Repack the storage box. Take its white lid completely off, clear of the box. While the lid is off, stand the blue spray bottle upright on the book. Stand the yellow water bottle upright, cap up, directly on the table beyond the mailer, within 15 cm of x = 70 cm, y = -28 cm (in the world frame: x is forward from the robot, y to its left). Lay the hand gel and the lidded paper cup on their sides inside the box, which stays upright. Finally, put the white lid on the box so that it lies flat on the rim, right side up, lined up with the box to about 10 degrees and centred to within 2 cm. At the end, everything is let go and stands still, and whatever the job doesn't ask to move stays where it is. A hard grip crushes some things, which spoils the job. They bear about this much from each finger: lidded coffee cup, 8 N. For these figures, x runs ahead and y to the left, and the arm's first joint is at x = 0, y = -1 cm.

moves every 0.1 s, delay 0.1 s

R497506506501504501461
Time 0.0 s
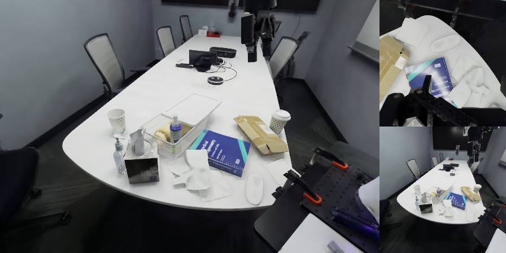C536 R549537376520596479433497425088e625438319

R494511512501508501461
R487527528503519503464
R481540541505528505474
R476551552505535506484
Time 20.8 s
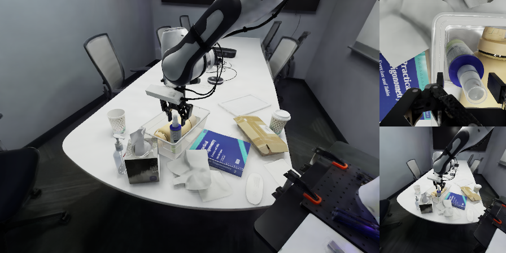C536 R490612409502600501414501550057e569481351

R497501499499501503460
R498501499499501502460
R500501499499500501464
R501500499500499500473
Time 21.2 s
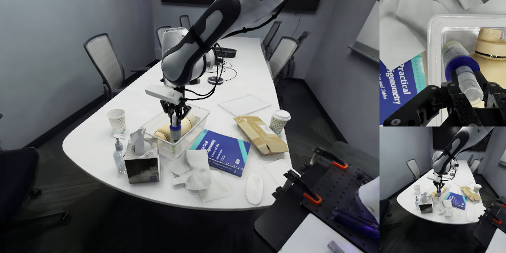C536 R489612409500600500415500552027e569481351

R501500499500499500474
R501500499500499500474
hold
hold
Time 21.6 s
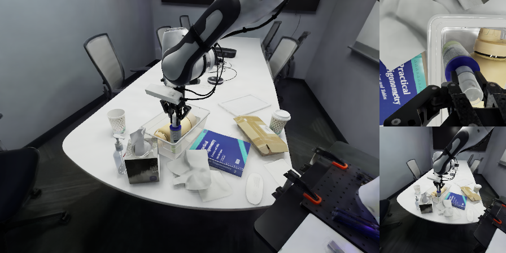C536 R489612409500600500414500552027e569481351

hold
hold
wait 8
R502492499
R502483499
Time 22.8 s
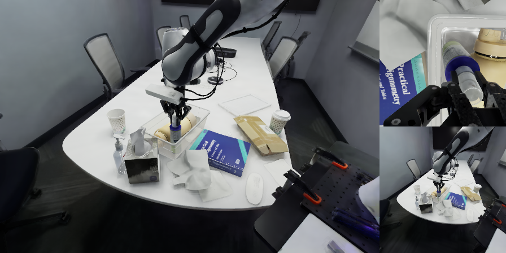C536 R489612409499600500414499551027e569480350

R503461498
R504440498
R506420497
R510408496
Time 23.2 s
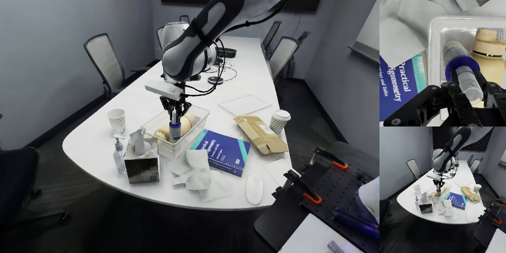C536 R489603409498600501414498551027e572475348

R517409495
R524415496
R546439501
R566461506
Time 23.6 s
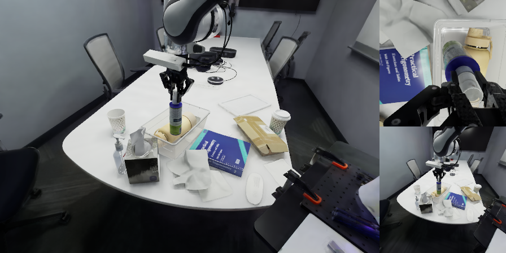C536 R492580408497600500414497552027e581463344

R583479510501499497490
R591488512
R590493512
R587496510
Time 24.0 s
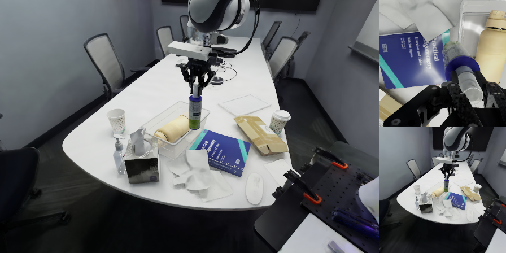C536 R516579411499600498415500552027e592454342

R582500508503499500490
R579504507503499501490
R572509507503498501490
R567511507503498501490
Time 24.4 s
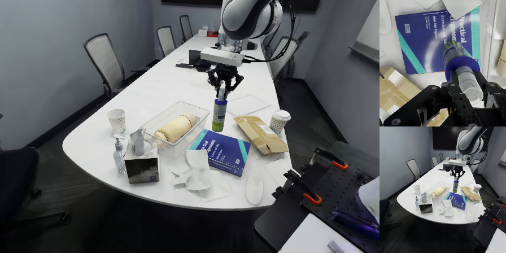C536 R540584413499600499415500553027e601449341

R547517506503498501490
R529522506503498501490
R511526505503499501490
R499531506
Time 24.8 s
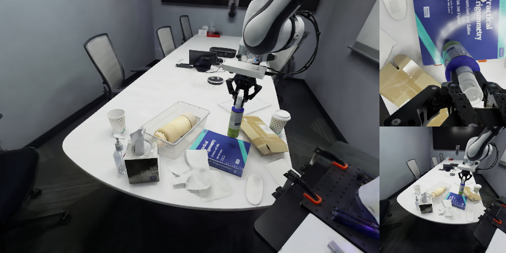C536 R553591413499600500415499552027e604448342

R494525508
R491519510
R491511511
R491506512
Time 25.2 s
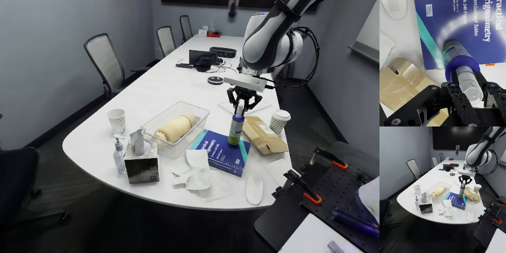C536 R555601412499600501415499552027e600450345

R490502513
R490500513
R490500513
R490500513
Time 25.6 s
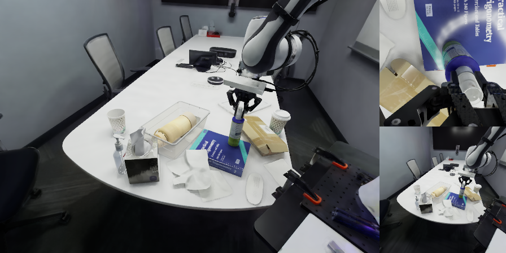C536 R555602412499600501415498552027e599451346

R490500513500499501540
R490500513500499501540
R490500512500499501540
R492500510500500501540
